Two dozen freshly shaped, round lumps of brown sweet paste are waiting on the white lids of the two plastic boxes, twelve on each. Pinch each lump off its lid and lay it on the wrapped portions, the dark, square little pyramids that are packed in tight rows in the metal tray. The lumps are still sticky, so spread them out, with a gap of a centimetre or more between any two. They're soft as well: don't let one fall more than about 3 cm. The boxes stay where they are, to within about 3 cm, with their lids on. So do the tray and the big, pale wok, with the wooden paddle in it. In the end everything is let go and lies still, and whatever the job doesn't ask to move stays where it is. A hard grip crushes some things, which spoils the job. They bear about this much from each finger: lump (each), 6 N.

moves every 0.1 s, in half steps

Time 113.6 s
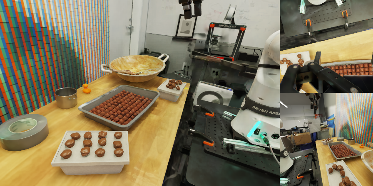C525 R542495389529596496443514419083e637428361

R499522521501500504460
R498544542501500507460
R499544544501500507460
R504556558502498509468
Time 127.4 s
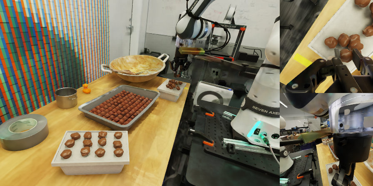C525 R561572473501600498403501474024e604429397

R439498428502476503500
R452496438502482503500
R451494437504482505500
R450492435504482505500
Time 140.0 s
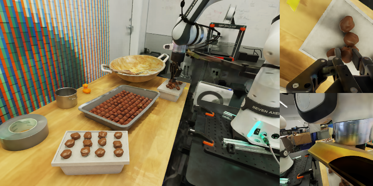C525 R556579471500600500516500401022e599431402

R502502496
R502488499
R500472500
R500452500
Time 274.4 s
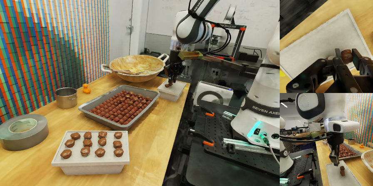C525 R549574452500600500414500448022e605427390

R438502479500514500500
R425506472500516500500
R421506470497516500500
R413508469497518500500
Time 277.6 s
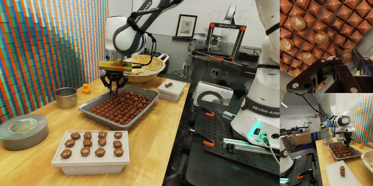C525 R473587427499600500400499491022e563450396

R494524502
R496524501
R496520501
R502516499500502500500
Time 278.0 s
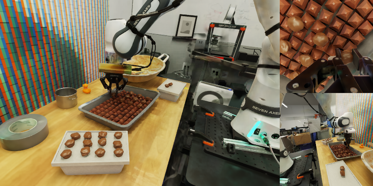C525 R473589427499600500400499491022e562452396

R506510495499502498500
R508506494
R506504495
R506504495
R506504495
R506504495
R506504495
R506504495
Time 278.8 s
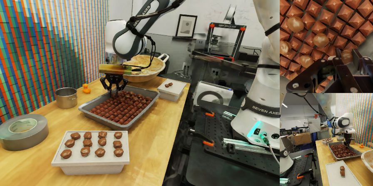C525 R473590427499600500400499492022e561452396

R506504495
R506504495
R505502496
hold
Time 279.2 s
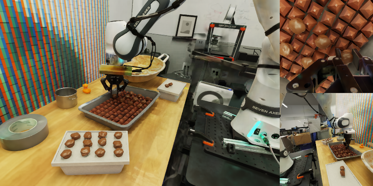C525 R474591427500600500400500492022e561452396

hold
hold
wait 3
R500498500500500500515
R500498500500500500515
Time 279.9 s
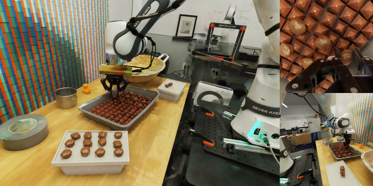C525 R474591426500600500400500492028e561452396

R500498500500500500513
R500498500500500500505
hold
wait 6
R500464500500506500500
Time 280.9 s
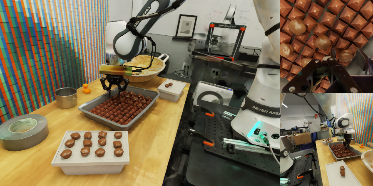C525 R474591426500600500400500493037e562452396

R500430500500512500500
R530404512500518500500
R568390523500520497500
R600416531499520496505
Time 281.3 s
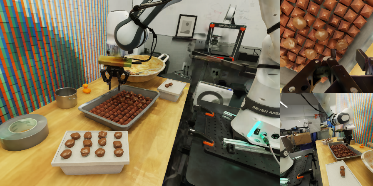C525 R475579429498600502400498500037e567446395

R618446535496518495505
R623474531496516495500
R596490519495512496500
R588496518496512498500
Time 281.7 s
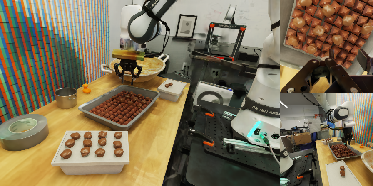C525 R490575435501600501400501508042e576439394

R582494520496512501500
R588494528497512502500
R571492523497510502500
R574488526498508504500
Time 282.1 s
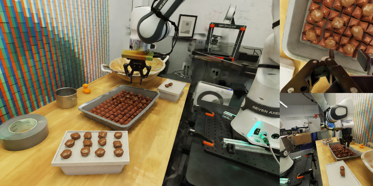C525 R501575439502600501401502515042e581436394

R576488527498508504500
R586488529498508504500
R570488524498506504500
R572488525498506504500
